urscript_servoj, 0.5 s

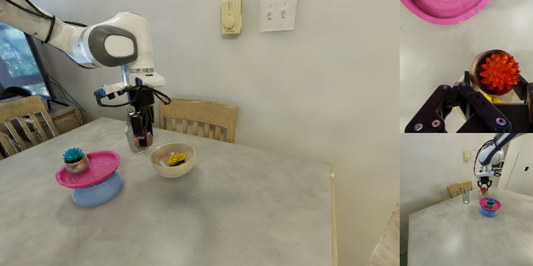R joints 14 41 -21 -85 15 117 51, 679 -27 134, -12 0 -99, 89 45 -11, 61. Camera 288 -466 428, 76 46 -45, 49 -87 -7
servoj([0.2441, 0.7240, -0.3615, -1.4894, 0.2560, 2.0423, 0.8912])
rq_move(79)

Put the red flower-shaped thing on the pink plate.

servoj([0.1876, 0.5141, -0.2325, -1.7902, 0.3917, 2.1400, 0.5156])
rq_move(196)
